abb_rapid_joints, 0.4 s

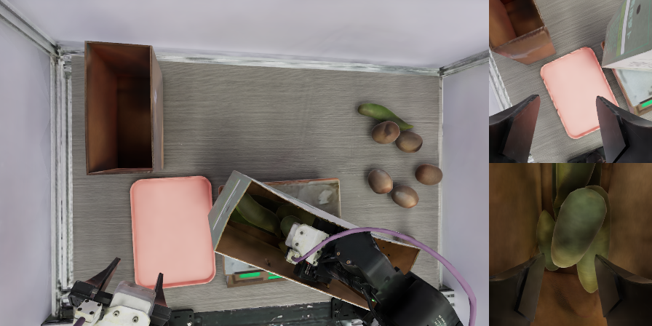R joints 41 110 127 -86 -10 -23, 278 -40 258, 15 38 -91, 92 -40 -1, 56. L joints 7 78 114 -79 23 20, 283 290 381, 71 -29 -64, -38 -93 0, 65. Camera 455 204 852, -1 -17 -99, 0 -99 17
T_ROB_R: MoveAbsJ [41.0,109.9,127.2,-85.7,-10.3,-22.9], vmax, fine, tool0;
T_ROB_R: g_MoveTo 56.5;
T_ROB_L: MoveAbsJ [7.4,77.9,113.8,-79.1,22.9,20.0], vmax, fine, tool0;
T_ROB_L: g_MoveTo 65.1;

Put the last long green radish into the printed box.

T_ROB_R: MoveAbsJ [35.5,101.6,134.5,-82.7,-23.0,-22.5], vmax, fine, tool0;
T_ROB_R: g_MoveTo 39.8;
T_ROB_L: g_MoveTo 65.0;
